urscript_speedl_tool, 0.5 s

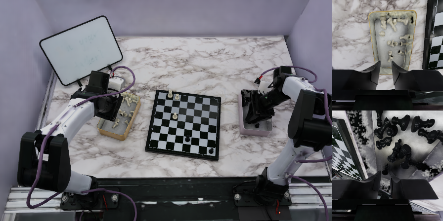R 352 926 473, -36 93 11, 93 36 4, 29. L -210 880 466, 13 89 44, 94 2 -34, 37. Camera 953, 1 88 48, 100 -1 0

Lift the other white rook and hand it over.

speedl(in_tool([0.000, 0.000, 0.002, 0.00, 0.00, 0.00]), a=5) # right
rq_move(174) # right
speedl(in_tool([-0.002, 0.000, 0.000, 0.00, -0.01, 0.00]), a=5) # left
rq_move(146) # left
